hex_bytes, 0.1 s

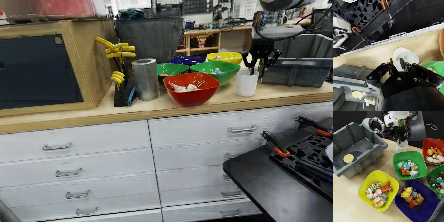R 341 230 664, 0 100 0, -98 0 20, 32. Camera 312, -4 48 87, 100 8 0

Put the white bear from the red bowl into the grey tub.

80A8667408008037ECA39
